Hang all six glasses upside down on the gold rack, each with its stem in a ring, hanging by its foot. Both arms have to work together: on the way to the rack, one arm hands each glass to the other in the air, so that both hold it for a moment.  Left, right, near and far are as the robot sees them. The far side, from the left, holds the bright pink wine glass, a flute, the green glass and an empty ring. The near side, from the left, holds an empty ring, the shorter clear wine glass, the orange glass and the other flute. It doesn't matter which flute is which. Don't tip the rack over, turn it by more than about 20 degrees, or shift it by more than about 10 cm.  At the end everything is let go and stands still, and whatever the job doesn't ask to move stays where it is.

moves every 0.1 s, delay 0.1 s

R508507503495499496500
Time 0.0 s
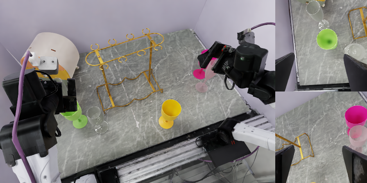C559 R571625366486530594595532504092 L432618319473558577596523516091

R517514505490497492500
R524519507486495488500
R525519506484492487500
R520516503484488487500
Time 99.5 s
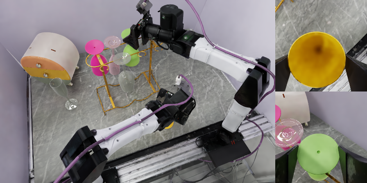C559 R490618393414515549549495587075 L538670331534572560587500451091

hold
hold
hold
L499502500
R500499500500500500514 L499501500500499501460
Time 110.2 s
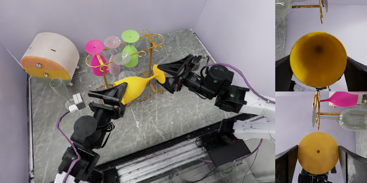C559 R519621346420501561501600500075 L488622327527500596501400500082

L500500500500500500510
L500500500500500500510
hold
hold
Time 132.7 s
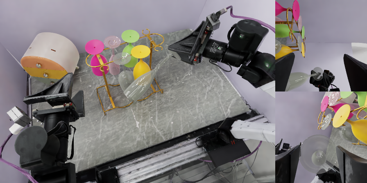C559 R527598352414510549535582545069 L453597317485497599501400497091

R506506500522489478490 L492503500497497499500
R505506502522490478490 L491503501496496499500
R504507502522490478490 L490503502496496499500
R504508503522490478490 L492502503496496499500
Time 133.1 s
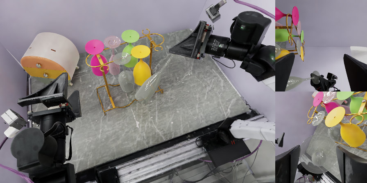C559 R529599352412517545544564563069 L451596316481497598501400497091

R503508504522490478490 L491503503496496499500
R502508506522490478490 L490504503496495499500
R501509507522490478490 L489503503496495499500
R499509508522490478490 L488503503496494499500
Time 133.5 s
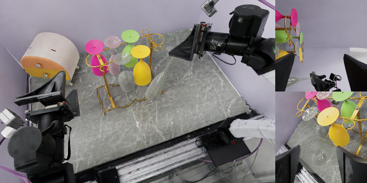C559 R529601354413525542549541577069 L450594316480497598501400497091

R497509508522491478490 L488503503496494499500
R493509511522491479490 L488503503496494499500
R489509513521492480490 L488504503496494499500
R486509517518494483490 L488504503496494499500
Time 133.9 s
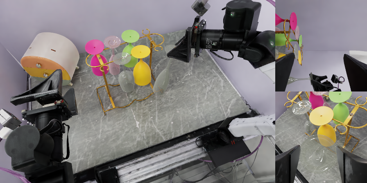C559 R527603357414532540546517587069 L448593316476497597501400498091

R486508518515497486490 L489504503496494499500
R487506516512498489490 L490505503496495499500
R492502511509499492490 L492506503497496499500
R495499510506500495490 L492506503497496499500
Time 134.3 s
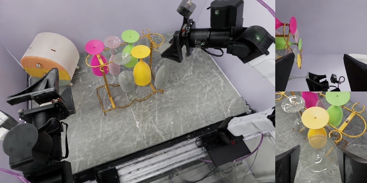C559 R523607362417537540544502590069 L446592316473498596501400498091

R496498509504500496490 L493506503497497499500
R496498509502500497490 L493506503496497499500
R495499510501500497490 L494506503496497499500
R496501511501501497490 L494505503496497499500
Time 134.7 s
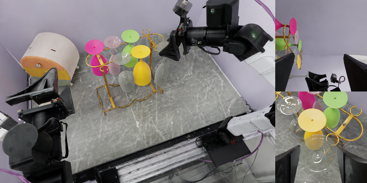C559 R522607364417538541544500590069 L446591316472498596501400498091

R496501511501501497490 L494506503497497499500
R498500509501501497490 L494506503497497499500
R499498507 L495507503497498499500
R501497505 L495507503497498499500
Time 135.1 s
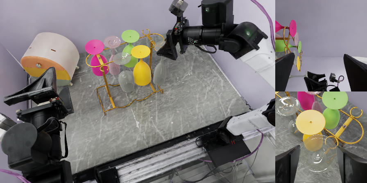C559 R520608365418539541544500590069 L445591316470498595501400498091

R502497504 L496507503497499499500
R502498504 L497507504497499499500
R502498504 L497507504497499499500
R501499504 L498506503497499499500
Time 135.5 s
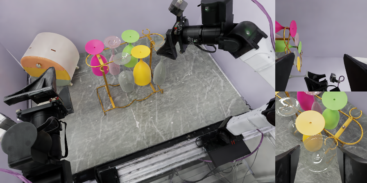C559 R520607365418539541544499590069 L444592317469499595500400499091

R501501503 L498505501
R501502502 L499502500
hold
hold
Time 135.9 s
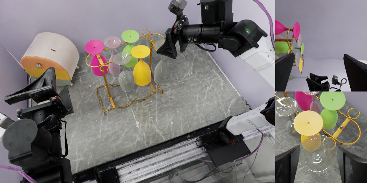C559 R521608366419541542545498589069 L443593317468501595500400501091

L501498499
L502498499
L502498499
L502498499
hold
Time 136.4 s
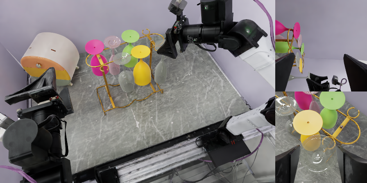C559 R521607366419541542545498589069 L444593317468501595500400501091

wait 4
R498501504499501500490
R497503508
R496503512
R495505513499502499490
R494502512
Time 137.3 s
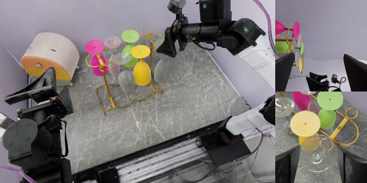C559 R520608369420542543547498588069 L444593317468501595500400501091

R494500509
R495499508
R496499508500501501490
R496499509
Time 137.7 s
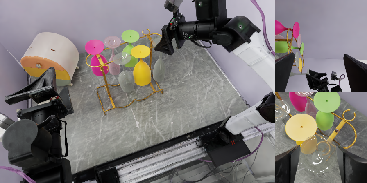C559 R519609372420542543547498588069 L444593317468501595500400501091

R495499509
R496501513500502500490
R496504516499503499490
R497510513498502498490
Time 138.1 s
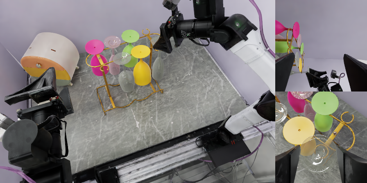C559 R518609375421542544548499588069 L444593317468501595500400501091

R497514508497501498490
R498517503497500497490
R499516501497500498490
R499518501497500497490
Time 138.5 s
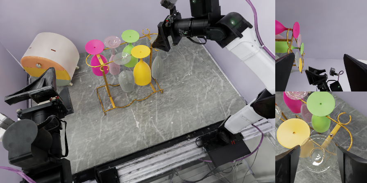C559 R517610377422544544549499587069 L444593317468501595500400501091

R499521501496500496490
R500521501496500496490
R500523501496500496490
R500524500495500496490
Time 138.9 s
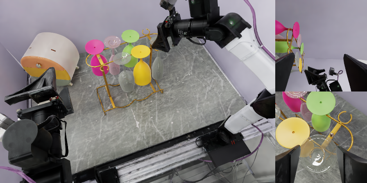C559 R517612377422545544549500587069 L444593317468501595500400501091

R500521500496500496490
R500516500497500497490
R500515500497500498490
R500515500497501498490
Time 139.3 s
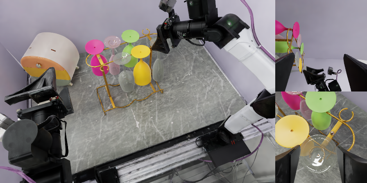C559 R517614377423546543549500587069 L444593317468501595500400501091

R500515500497500498490
R500511500
R500504500
hold
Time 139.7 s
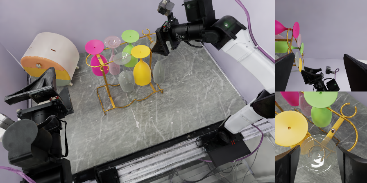C559 R517617377424549542549501587069 L444593317468501595500400501091

hold
R499498500
R499498500
R499498500
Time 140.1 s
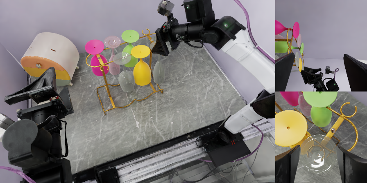C559 R517618377424549542549501587069 L444593317468501595500400501091

R499498500
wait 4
R500499499500500500514
R500499499500500500509
R500499499500500500508
hold
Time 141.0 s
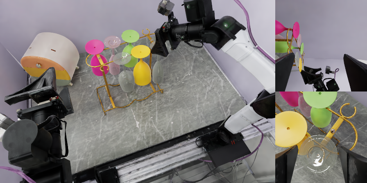C559 R517617377424549543549501587078 L444593317468501595500400501091

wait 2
R503493496501500501500
R506487493502500502500
R511475488505500504507
R516463482507500507507
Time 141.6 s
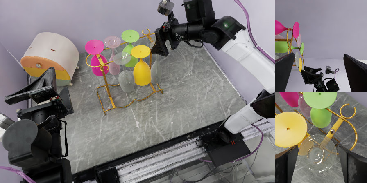C559 R517617377424548543549501587078 L444593317468501595500400501091

R525456478507502506513
R530455476506503503508
R535463477503506498506
R538474479499508493500
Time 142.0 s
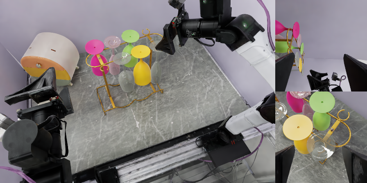C559 R523602371420538547550497587091 L444593317468501595500400501091

R535490483496508491500
R530500487495507490500
R523508491494506490500
R519511493494505491500
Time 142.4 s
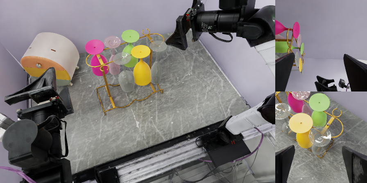C559 R530595367424541550554496584091 L444593317468501595500400501091

R516509496495505492500
R514509497496505492500
R514508498496505492500
R512508499496505493500
